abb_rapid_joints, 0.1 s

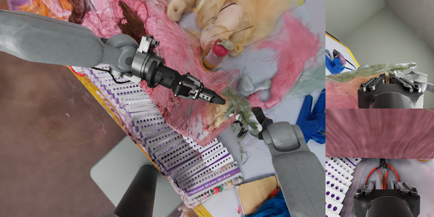R joints -5 76 -76 42 45 7 -42, 497 94 23, -6 68 -73, 100 8 0, 40. L joints 21 -23 54 -93 -106 -4 53, 413 102 354, 36 -93 11, -59 -14 80, 11. Camera 264 148 760, 8 9 -99, 74 -68 0
T_ROB_R: MoveAbsJ [-4.8,76.4,-76.0,41.6,44.9,6.8,-41.9], vmax, fine, tool0;
T_ROB_R: g_MoveTo 40.0;
T_ROB_L: MoveAbsJ [20.7,-23.0,53.9,-92.7,-105.7,-3.7,53.3], vmax, fine, tool0;
T_ROB_L: g_MoveTo 11.2;

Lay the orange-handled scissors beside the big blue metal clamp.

T_ROB_R: MoveAbsJ [-5.4,78.0,-76.1,39.3,44.8,7.7,-42.5], vmax, fine, tool0;
T_ROB_R: g_MoveTo 39.7;
T_ROB_L: g_MoveTo 0.0;
